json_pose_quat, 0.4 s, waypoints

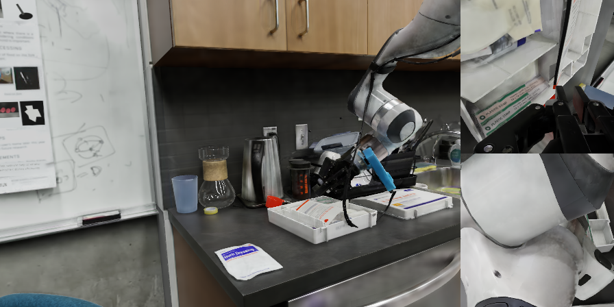R 570 76 85, 33 73 -60, -3 64 77, 16. Camera -125 646 317, 92 -38 -12, -39 -92 -6
{"arm": {"position": [0.570, 0.076, 0.085], "rotation": [0.159, 0.057, 0.892, 0.418], "gripper": 0.016}}

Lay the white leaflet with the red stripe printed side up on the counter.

{"arm": {"position": [0.574, 0.079, 0.067], "rotation": [0.171, 0.053, 0.889, 0.421]}}
